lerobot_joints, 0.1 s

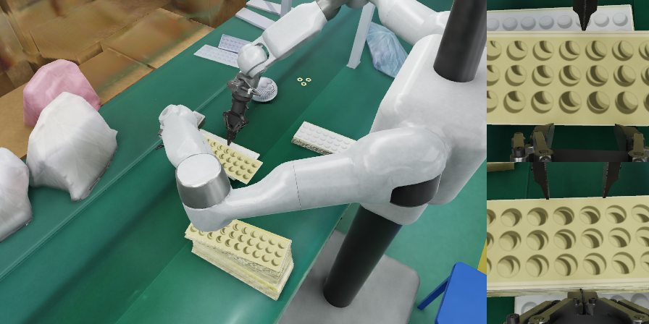R joints 33 63 -99 76 65 -16 -37, 536 -17 107, 1 45 -89, 100 -3 0, 0. L joints -17 -56 70 -71 -28 24 55, 537 96 108, -1 -37 -93, -100 2 1, 63. Camera 32 686 1031, 34 -55 -76, -85 -53 0
{"right_j1.pos": 32.9, "right_j2.pos": 62.7, "right_j3.pos": -99.3, "right_j4.pos": 75.7, "right_j5.pos": 65.0, "right_j6.pos": -16.1, "right_j7.pos": -36.8, "right_grip.pos": 0, "left_j1.pos": -17.3, "left_j2.pos": -55.6, "left_j3.pos": 70.4, "left_j4.pos": -71.3, "left_j5.pos": -28.2, "left_j6.pos": 24.4, "left_j7.pos": 55.5, "left_grip.pos": 70}

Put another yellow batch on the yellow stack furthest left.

{"right_j1.pos": 33.6, "right_j2.pos": 62.7, "right_j3.pos": -98.0, "right_j4.pos": 79.3, "right_j5.pos": 66.1, "right_j6.pos": -16.6, "right_j7.pos": -35.3, "right_grip.pos": 0, "left_j1.pos": -18.0, "left_j2.pos": -52.0, "left_j3.pos": 69.9, "left_j4.pos": -77.3, "left_j5.pos": -28.7, "left_j6.pos": 25.8, "left_j7.pos": 54.8, "left_grip.pos": 70}
